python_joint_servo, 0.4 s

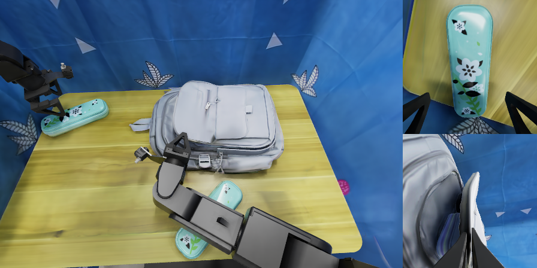R joints -8 -5 64 -78 75 -13 74, 472 81 101, 98 -19 -11, 7 -21 97, 5. L joints 65 -46 -70 30 25 -73 -30, 601 500 99, 4 -7 -100, -88 -47 0, 99. Torso joints 58. Base. Camera 217 24 558, 50 1 -87, 1 -100 -1
right.servo_j([-0.145, -0.087, 1.117, -1.365, 1.317, -0.225, 1.292])
right.gripper.move(0.005)
left.servo_j([1.136, -0.803, -1.219, 0.516, 0.438, -1.275, -0.518])
left.gripper.move(0.099)
torso.move(0.058)
base.move(0.000, 0.000, 0.000)

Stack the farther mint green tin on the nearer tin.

right.servo_j([-0.132, -0.112, 1.090, -1.312, 1.384, -0.141, 1.288])
right.gripper.move(0.000)
left.servo_j([1.136, -0.803, -1.228, 0.516, 0.442, -1.274, -0.515])
left.gripper.move(0.100)
